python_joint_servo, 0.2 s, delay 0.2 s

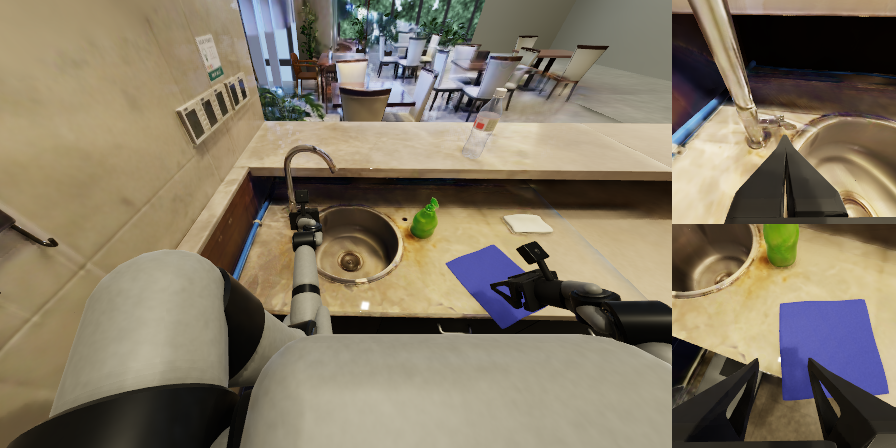R joints 53 42 62 -145 29 53 -47, 343 -381 121, 61 21 -76, 33 -95 0, 59. L joints 7 -15 6 -91 -16 18 -2, 669 176 82, 93 9 -35, 10 -99 0, 0. Torso joints 720. Base. Camera 67 60 629, 70 0 -72, 0 -100 0
right.servo_j([0.925, 0.737, 1.079, -2.536, 0.504, 0.928, -0.820])
right.gripper.move(0.059)
left.servo_j([0.118, -0.263, 0.103, -1.586, -0.287, 0.312, -0.032])
left.gripper.move(0.000)
torso.move(0.720)
base.move(0.000, 0.000, 0.000)

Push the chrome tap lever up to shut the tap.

right.gripper.move(0.058)
left.servo_j([0.081, -0.270, 0.121, -1.544, -0.287, 0.308, -0.034])
